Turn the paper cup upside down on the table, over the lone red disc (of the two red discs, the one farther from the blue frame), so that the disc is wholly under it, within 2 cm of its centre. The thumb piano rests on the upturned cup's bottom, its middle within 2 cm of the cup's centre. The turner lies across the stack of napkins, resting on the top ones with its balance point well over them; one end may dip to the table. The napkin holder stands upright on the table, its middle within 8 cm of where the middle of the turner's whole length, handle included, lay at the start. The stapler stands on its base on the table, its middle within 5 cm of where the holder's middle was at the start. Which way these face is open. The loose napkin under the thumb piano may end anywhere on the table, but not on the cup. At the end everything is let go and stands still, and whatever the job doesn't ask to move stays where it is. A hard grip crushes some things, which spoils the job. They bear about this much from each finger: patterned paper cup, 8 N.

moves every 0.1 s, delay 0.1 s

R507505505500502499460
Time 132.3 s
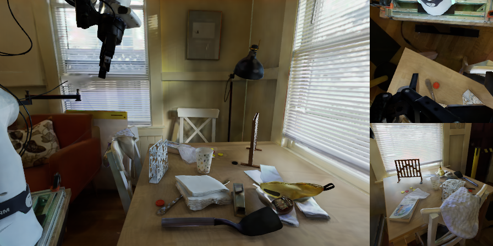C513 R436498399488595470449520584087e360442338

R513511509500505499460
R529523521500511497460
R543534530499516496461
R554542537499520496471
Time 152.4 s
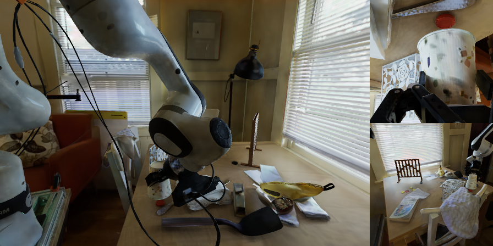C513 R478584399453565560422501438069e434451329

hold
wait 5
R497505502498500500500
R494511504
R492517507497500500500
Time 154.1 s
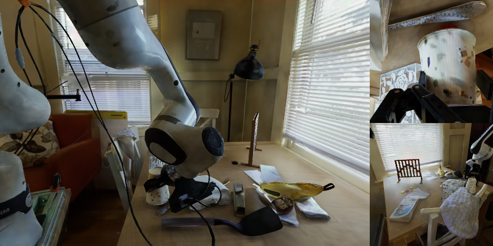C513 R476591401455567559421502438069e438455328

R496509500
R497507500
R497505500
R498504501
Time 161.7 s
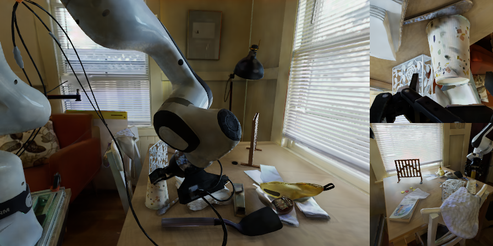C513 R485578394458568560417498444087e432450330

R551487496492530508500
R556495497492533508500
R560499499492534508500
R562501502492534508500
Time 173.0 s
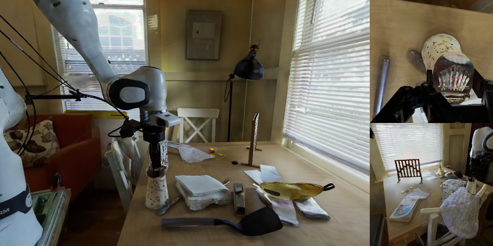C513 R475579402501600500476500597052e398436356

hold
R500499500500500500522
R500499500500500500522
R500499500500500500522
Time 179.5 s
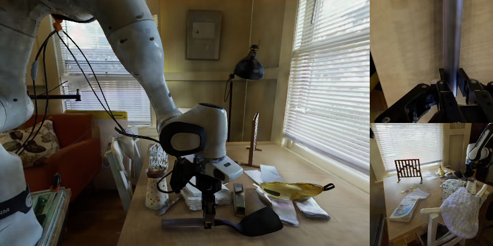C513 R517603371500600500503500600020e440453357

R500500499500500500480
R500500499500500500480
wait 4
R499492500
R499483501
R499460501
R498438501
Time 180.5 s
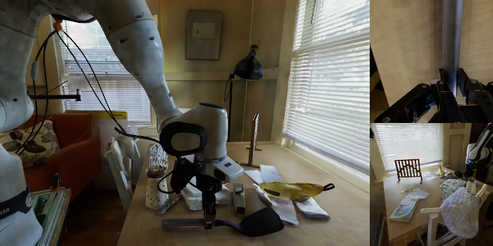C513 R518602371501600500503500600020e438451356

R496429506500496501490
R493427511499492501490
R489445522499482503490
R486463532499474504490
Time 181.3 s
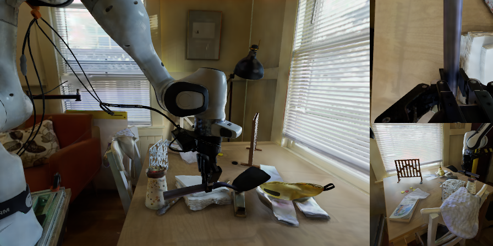C513 R517581383500600499466501594020e427445357

R493500555497463505490
R494503562497463505490
R495510567497467504490
R495515570497471504490
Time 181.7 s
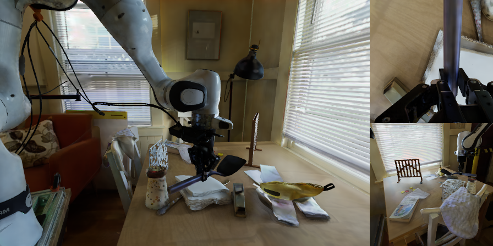C513 R514581402498600496430501572020e430447362

R497525555498480503490
R499532539498487503490
R502530519498493502490
R505524509499496501490
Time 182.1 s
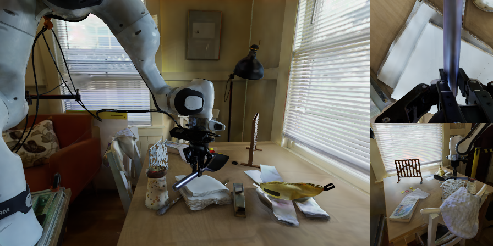C513 R512588416496600494420500559020e435451367

R506515505
R505509504
R504505503
R503504503
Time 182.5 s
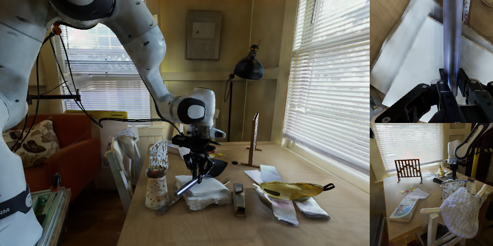C513 R512595417495600493418499558020e439455369

R503502503
R503500503
R503500503
R503499503
R503499503
R503499503
R502500502
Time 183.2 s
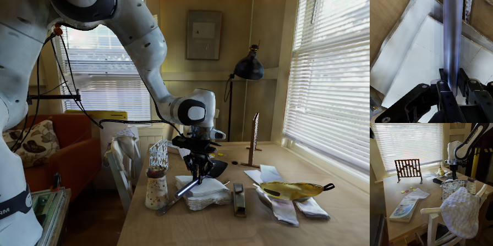C513 R513596417495600493418500557020e440456369

R501500502
hold
hold
hold
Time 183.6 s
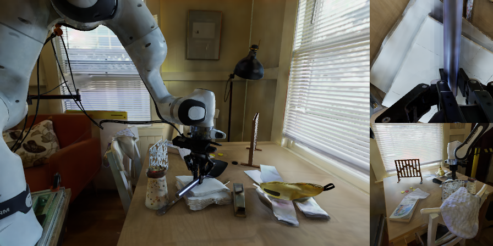C513 R513596417496600493418500557020e440456369

hold
hold
hold
R499500500500501500540
R499500500500501500540
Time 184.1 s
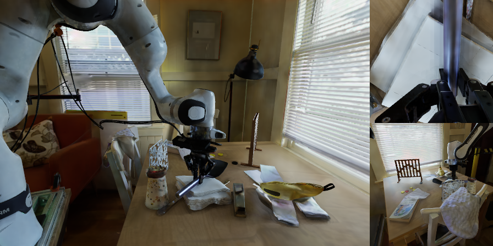C513 R513596417496600493418500557020e440456370

R499500500500501500540
R499500500500501500540
R499500500500501500540
R499500500500500500533
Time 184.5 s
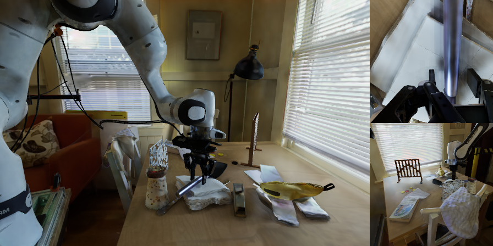C513 R513596417496600493418500557051e440456370

R499500500500500500524
R499500499500500500515
R499500499500500500506
hold
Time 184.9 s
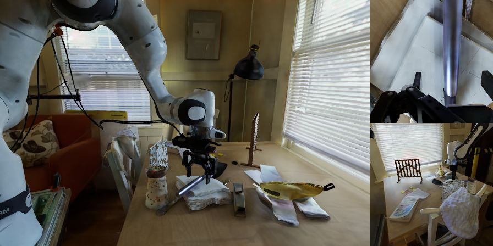C513 R513596417496600493418500557080e440456370

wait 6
R500489500
R500478500
R496454503
R492432505500498501500
R475425516501494501500
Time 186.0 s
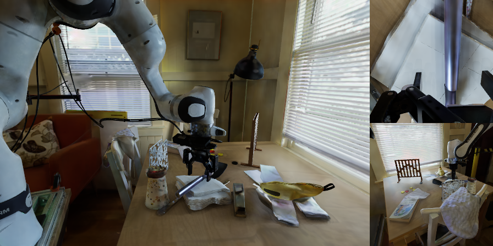C513 R514591418497600493418502557080e437454369

R460425526502491502500
R442436536503486502500
R430446541503482502500
R424455544503480502500
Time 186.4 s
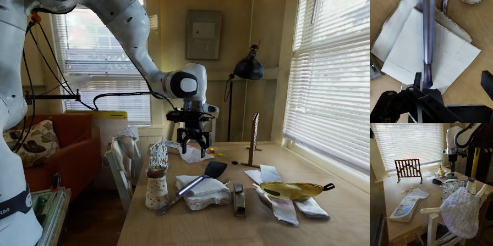C513 R506572427500600495414503551080e426446367

R422458544503479502500
R424459542503480502500
R427459541503480502500
R439464532503483502500
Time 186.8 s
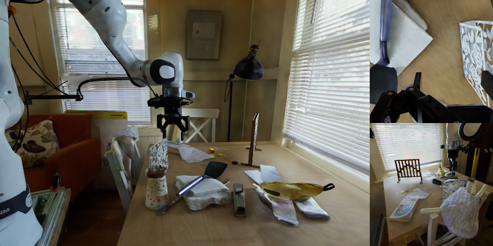C513 R483559445502600498405502532080e411440367

R450469524502486502500
R468479510501490502500
R481488501501493503500
R489493496501496503500
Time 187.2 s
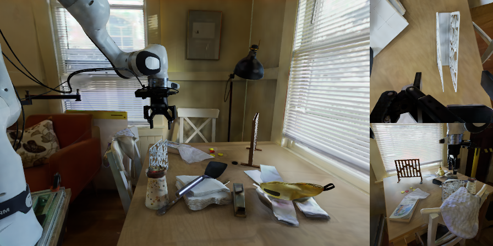C513 R472552452504600500403504522080e404438366

R492496495500497504500
R493496496500497503500
R494495497501497503500
R495495497501498503500
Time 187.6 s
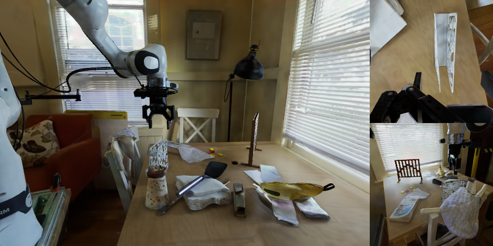C513 R471553452502600501402502521080e403438365

R497495496
R498497497
R499499499
hold
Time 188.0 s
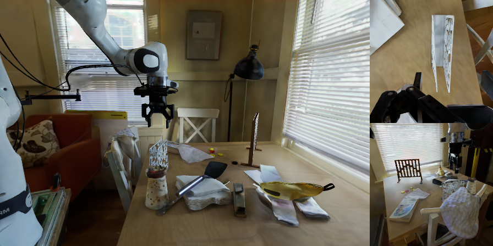C513 R471551451500600501402500520080e402438364

hold
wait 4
R502509501
R502518502
R504534503500499500500
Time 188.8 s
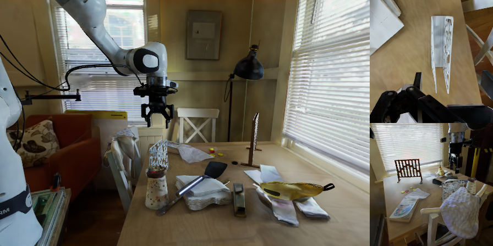C513 R470552451500600501402500520080e402438365

R507548505
R509551506
R509549505
R508541505
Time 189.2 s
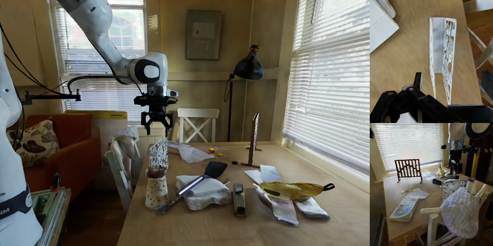C513 R470562450498600501402498519080e407439367

R508534504
R507529503500501497500
R506525502500501496500
R506522502499501496500
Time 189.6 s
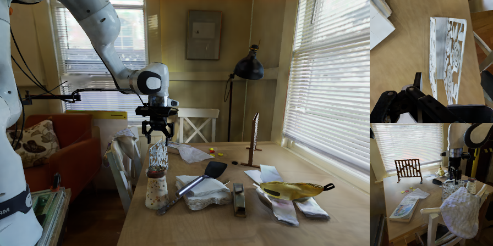C513 R470571450497600501402497517080e412441369

R505520502499501497500
R505515503500501497500
R506512504500501497500
R506509504500501497500
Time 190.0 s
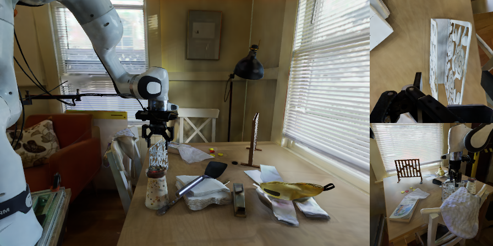C513 R470575450498600501402497517080e415442370

R506507504500501497500
R506506504500501497500
R506506504500501497500
R504506503
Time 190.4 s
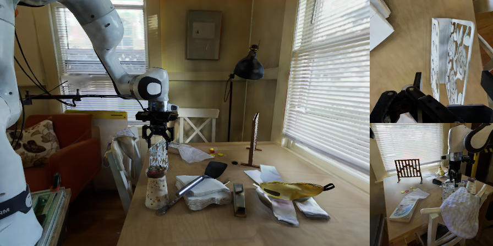C513 R471576450499600501402499518080e415442371

R502505503
R500503503
R500500502
R501499501
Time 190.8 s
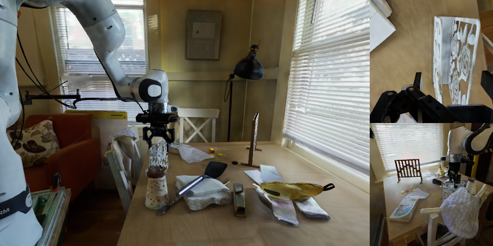C513 R471578451500600501402500518080e416443371

R501498501
R501498500
R501498500
hold
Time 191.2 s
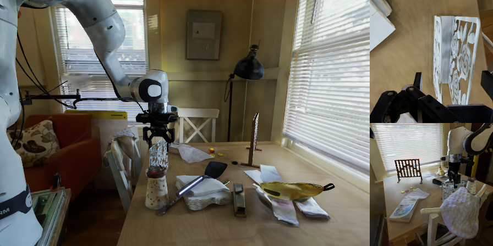C513 R471577451500600501402500518080e416443371

hold
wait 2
R499499499499500500460
R499499499499500500460
R499499499499500500460
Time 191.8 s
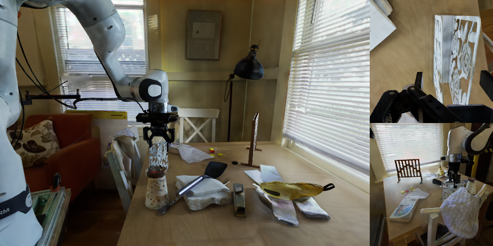C513 R471577451500600501402500518067e416443371

R499499499500500500460
R499499499500500500460
R499500499500500500460
R499500499500500500461
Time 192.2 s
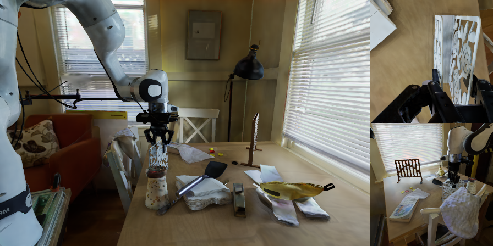C513 R471577451500600501402500518035e416443371

R499500499500500500465
R499500499500500500465
R499500499500500500465
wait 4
R500491499
R500482499
R507462500500501500490
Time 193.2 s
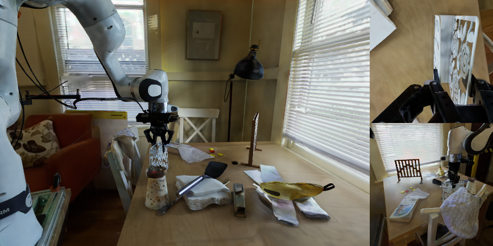C513 R471577451500600501402500518035e416443371

R514444502
R532434497501505500490
R547433491502508501490
R560439480502511501490
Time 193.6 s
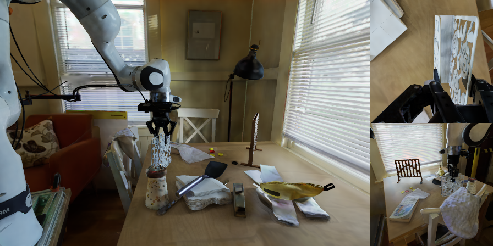C513 R478562449502600499403503524035e412441368

R568446474503513502490
R567457463503517503490
R563465455503520503490
R554476444503525503490
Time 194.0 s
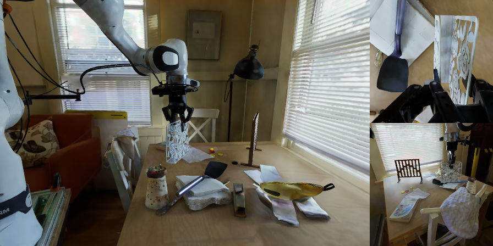C513 R498548437503600498409503541035e412440364

R546485437503528502490
R539491432503531502490
R535493428503532501490
R530496426503533501490
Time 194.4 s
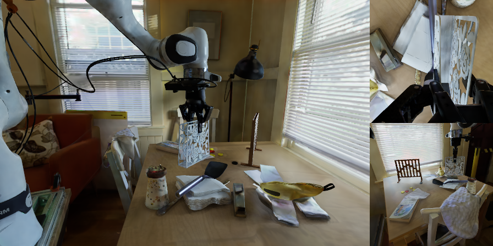C513 R513545415502600497425503566035e414440360

R526499424504534501490
R516509424504534500490
R509518424504534500490
R500530428503532499490
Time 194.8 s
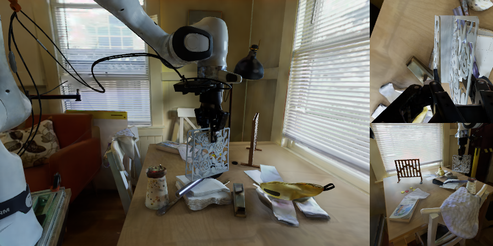C513 R520547393500600497448503585035e414439357

R493538431503531498490
R490544441503527498490
R489546450503524497490
R493544469503517497490
